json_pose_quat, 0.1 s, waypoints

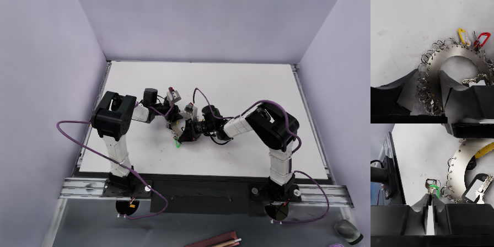R 225 92 45, 2 92 -40, 64 -32 -70, 9. L 375 104 34, 37 -83 -41, -89 -44 9, 42. Camera -186 41 880, 51 3 -86, 3 -100 -2
{"right": {"position": [0.225, 0.092, 0.045], "rotation": [0.512, -0.789, -0.280, -0.193], "gripper": 0.009}, "left": {"position": [0.375, 0.104, 0.034], "rotation": [0.317, 0.726, -0.424, 0.438], "gripper": 0.042}}

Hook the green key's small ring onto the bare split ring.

{"right": {"position": [0.225, 0.092, 0.044], "rotation": [0.512, -0.788, -0.284, -0.190], "gripper": 0.000}, "left": {"position": [0.375, 0.105, 0.031], "rotation": [0.308, 0.734, -0.425, 0.431], "gripper": 0.032}}
